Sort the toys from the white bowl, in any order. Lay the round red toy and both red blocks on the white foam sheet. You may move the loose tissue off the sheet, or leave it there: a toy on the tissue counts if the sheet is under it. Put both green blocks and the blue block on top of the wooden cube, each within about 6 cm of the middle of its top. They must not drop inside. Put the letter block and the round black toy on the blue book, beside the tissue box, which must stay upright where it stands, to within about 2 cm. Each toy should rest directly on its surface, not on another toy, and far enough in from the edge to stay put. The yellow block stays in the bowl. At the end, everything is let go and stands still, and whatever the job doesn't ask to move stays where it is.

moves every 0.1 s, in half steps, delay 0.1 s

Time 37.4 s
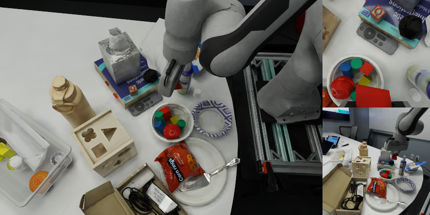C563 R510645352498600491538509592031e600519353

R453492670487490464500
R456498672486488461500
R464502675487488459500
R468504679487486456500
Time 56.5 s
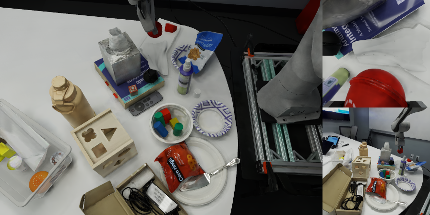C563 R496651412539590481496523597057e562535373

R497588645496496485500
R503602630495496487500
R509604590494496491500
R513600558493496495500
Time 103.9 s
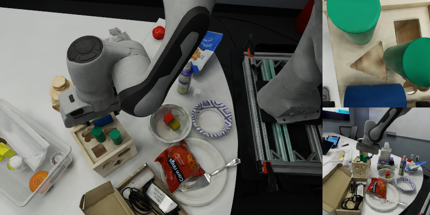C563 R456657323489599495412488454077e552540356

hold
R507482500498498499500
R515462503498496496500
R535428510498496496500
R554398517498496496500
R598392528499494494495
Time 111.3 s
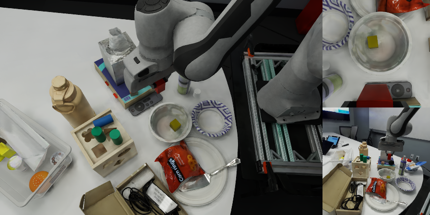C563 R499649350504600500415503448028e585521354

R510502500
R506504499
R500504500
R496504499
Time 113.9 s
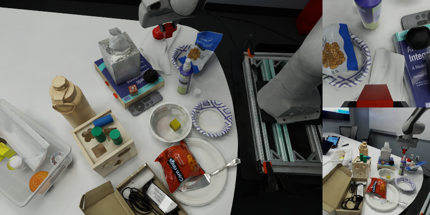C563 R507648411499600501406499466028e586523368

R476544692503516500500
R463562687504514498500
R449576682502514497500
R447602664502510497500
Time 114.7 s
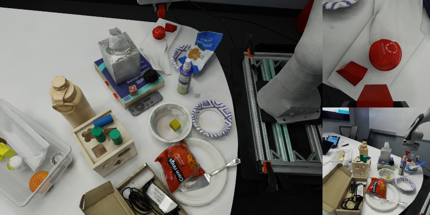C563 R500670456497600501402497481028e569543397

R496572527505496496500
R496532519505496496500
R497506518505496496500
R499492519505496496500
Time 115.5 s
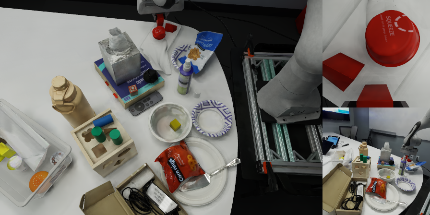C563 R499682460497600501402497481028e564552403

R503512507
R502520501
R500524500
R497522500
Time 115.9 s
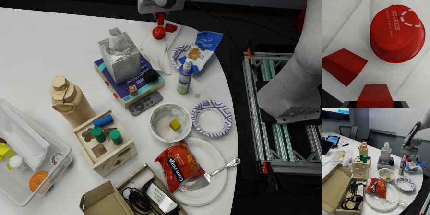C563 R500683461498600502402498479028e564552403

R496516502
R495510504
R496506502
R496506502
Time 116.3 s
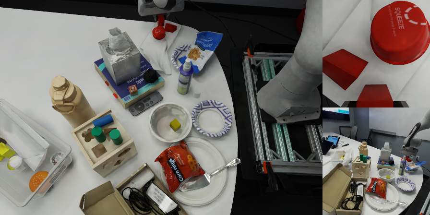C563 R500684461498600502402498479028e564554404

R497506500
R497506500
R497504500
hold
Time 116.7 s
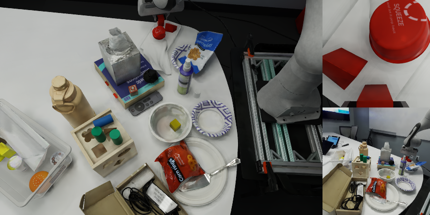C563 R500685461498600502402499480028e564554404

hold
hold
hold
hold
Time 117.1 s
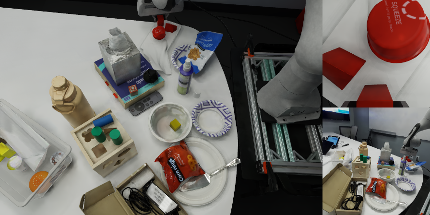C563 R500685461499600502402499480028e563554404

hold
R501498498500500500520
R501498498500500500520
R501498498500500500514
hold
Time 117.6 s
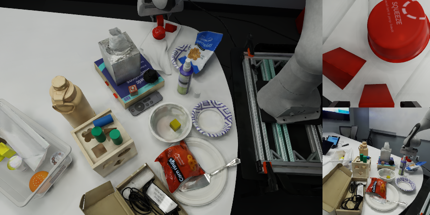C563 R500685461499600503402499480048e563554404

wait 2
R503482495
R507464490497498500500
R507430490
R510400490
R511376488496498499531
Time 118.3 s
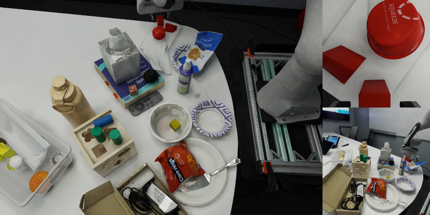C563 R499682462498600503402499480047e564552403

R513364485497500500531
R516376482497500500519
R517394480
R518424478
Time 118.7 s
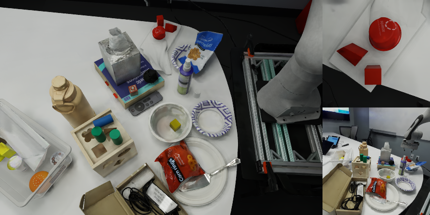C563 R498666464499600505402500480079e568545398

R516448477494500501500
R516472477493500503500
R515488476493500503500
R513496478492500501500
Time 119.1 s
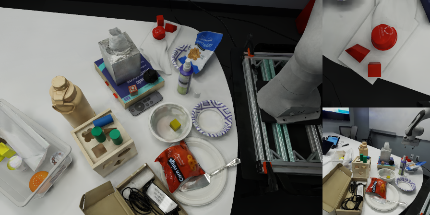C563 R498656464499600506402500480079e571540394

R512496479493500503500
R512494479493500503500
R511494481493500503500
R510494483493500503500
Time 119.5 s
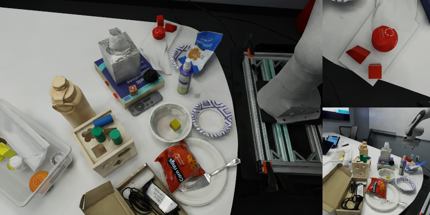C563 R499656463499600505402500480079e572539394

R509492487
R506494492
R502496497
hold
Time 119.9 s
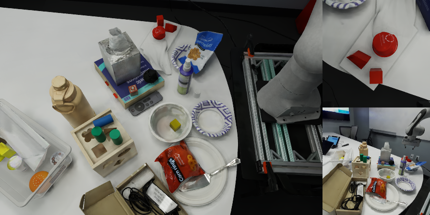C563 R500655461498600503402499480079e573538394

hold
R498504503
R498504503
R498504503
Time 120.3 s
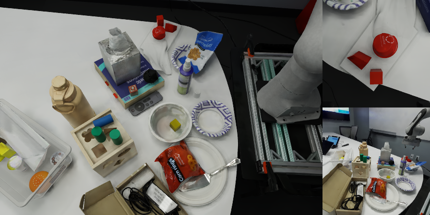C563 R500655460498600503402499480079e574538393

R498504503
R498504503
R498504503
R498504503
R498504503
R498504503
R498504503
R498502503
R498502503
R498500503
R498500503
R497500505
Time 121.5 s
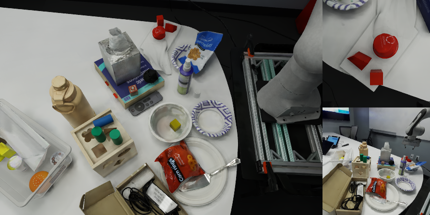C563 R501655460498600502402499480079e574538394

R497500505
R498500503
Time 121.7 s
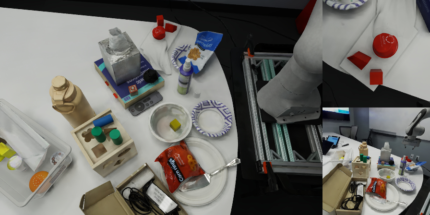C563 R500655460498600502402499480079e573538394

done
